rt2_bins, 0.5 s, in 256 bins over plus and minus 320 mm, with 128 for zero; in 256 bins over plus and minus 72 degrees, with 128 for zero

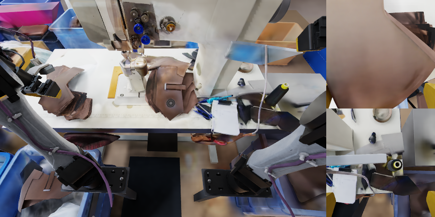R 274 -394 314, 50 0 -87, -1 -100 0, 93. L 285 462 90, 10 -28 -95, -22 -94 25, 92. Camera -84 -1 553, 56 2 -83, 3 -100 -1

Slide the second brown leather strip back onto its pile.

0 128 128 128 128 128 128 0 128 127 128 128 128 128 0
